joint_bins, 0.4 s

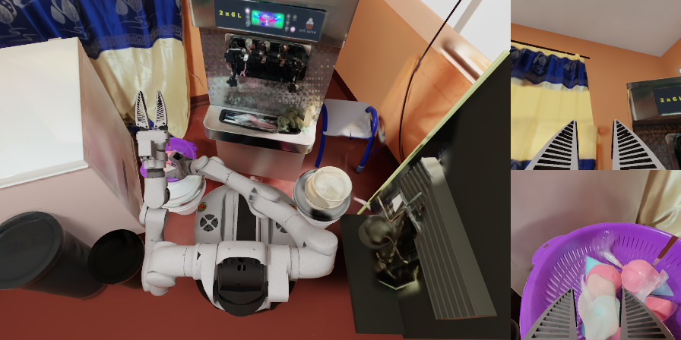R joints -28 23 -66 -39 37 -36 9, 557 406 -193, 34 68 -65, 89 -45 0, 65. L joints 94 16 -21 -161 -26 27 12, 490 315 386, 81 6 58, 8 -100 0, 50. Camera -183 -23 1053, 51 -1 -86, 1 -100 2

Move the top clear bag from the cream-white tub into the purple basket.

125 110 134 83 135 102 115 140 128 128 128 128 128 128 128 106
